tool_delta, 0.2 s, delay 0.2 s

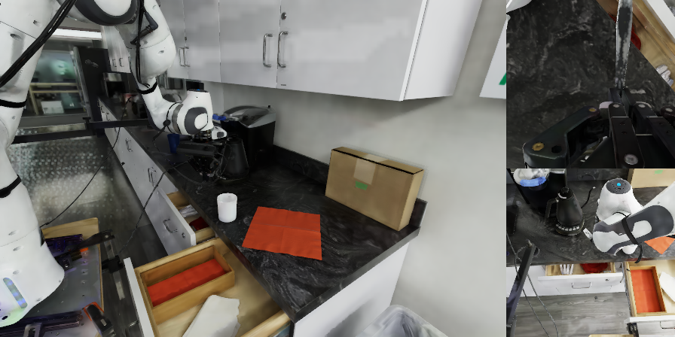R -182 406 912, 0 99 13, -98 -2 19, 7. Camera 511, 1 37 93, 100 -2 0

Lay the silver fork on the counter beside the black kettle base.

R443528529503499502493
